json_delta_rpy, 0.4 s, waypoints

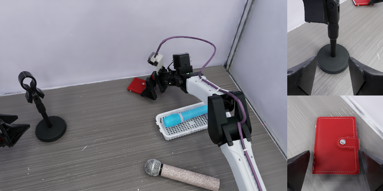R 657 -160 27, 53 75 -40, 81 -59 -2, 89. L 472 293 141, 70 -70 -10, -71 -71 1, 56. Camera -41 5 741, 67 -14 -73, -20 -98 1

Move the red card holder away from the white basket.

{"right": {"position": {"x": 0.9, "y": -1.1, "z": -6.0}, "rotation": {"roll": -0.2, "pitch": 0.4, "yaw": -0.3}, "grip": 1.00}, "left": {"position": {"x": -0.1, "y": 0.0, "z": 0.0}, "rotation": {"roll": 0.0, "pitch": 0.1, "yaw": 0.0}}}
